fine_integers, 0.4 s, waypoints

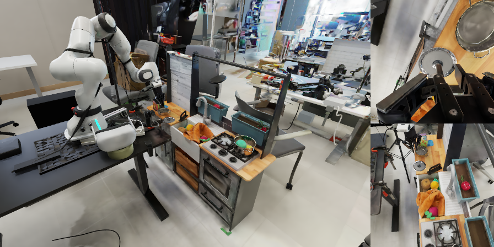R 528 168 223, 10 -20 -97, 87 49 -1, 26. Camera -124 -1055 890, 50 69 -52, 81 -59 0
52829,16830,22309,14886,25383,-1843,2562

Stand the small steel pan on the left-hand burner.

52978,20991,21083,14798,25592,-1731,2606
